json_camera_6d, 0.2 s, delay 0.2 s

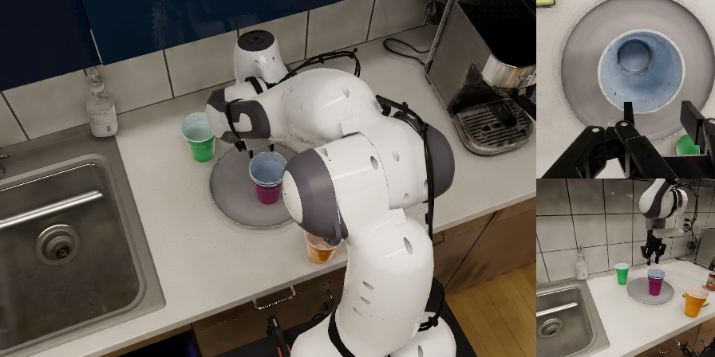R -17 -67 1366, 2 54 84, -93 32 -18, 46. Camera 1427, 0 -53 -85
{"arm": {"position": [-0.017, -0.067, 1.366], "rotation": [0.364, 0.780, -0.508, -0.931, 0.316, -0.182], "gripper": 0.046}}

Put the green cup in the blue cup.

{"arm": {"position": [-0.083, -0.101, 1.397], "rotation": [0.356, 0.771, -0.528, -0.934, 0.299, -0.193], "gripper": 0.054}}
